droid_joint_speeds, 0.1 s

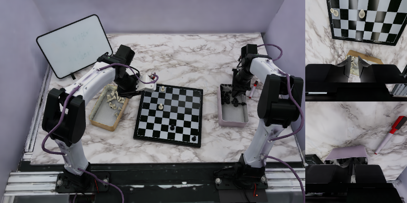R joints -7 114 81 -45 1 6, 379 -348 29, 20 -4 -98, -23 -97 0, 7. L joints -25 105 83 -53 21 69, 339 122 98, 7 -41 -91, -99 7 -10, 25. Camera -169 45 953, 48 -1 -88, -2 -100 1

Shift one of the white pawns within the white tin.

[0.00, 0.00, 0.00, 0.00, 0.00, 0.00, 1.00, 0.19, 0.30, 0.36, -0.48, 0.04, 0.95, 0.71]
